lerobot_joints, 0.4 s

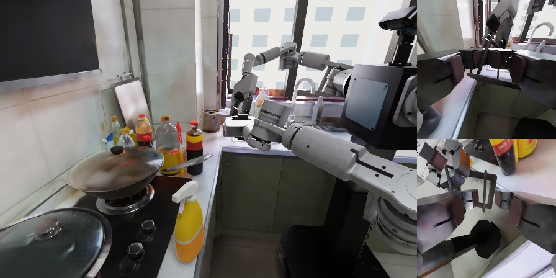R joints 14 44 146 77 -25 49 -35, 572 -159 429, 16 71 -69, 58 -63 -52, 50. L joints -149 -64 158 -85 -131 35 69, 576 -93 469, 9 -99 -15, -100 -9 0, 5. Camera 636 881 767, 8 -92 -38, -100 -9 0
{"right_j1.pos": 14.4, "right_j2.pos": 44.3, "right_j3.pos": 146.2, "right_j4.pos": 77.5, "right_j5.pos": -24.8, "right_j6.pos": 48.7, "right_j7.pos": -34.9, "right_grip.pos": 50, "left_j1.pos": -148.9, "left_j2.pos": -63.5, "left_j3.pos": 158.1, "left_j4.pos": -85.3, "left_j5.pos": -131.1, "left_j6.pos": 35.2, "left_j7.pos": 68.8, "left_grip.pos": 5}

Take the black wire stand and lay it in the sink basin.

{"right_j1.pos": 14.0, "right_j2.pos": 45.7, "right_j3.pos": 144.6, "right_j4.pos": 77.9, "right_j5.pos": -23.2, "right_j6.pos": 46.6, "right_j7.pos": -36.1, "right_grip.pos": 49, "left_j1.pos": -148.5, "left_j2.pos": -63.6, "left_j3.pos": 157.6, "left_j4.pos": -85.3, "left_j5.pos": -131.3, "left_j6.pos": 34.9, "left_j7.pos": 69.0, "left_grip.pos": 7}
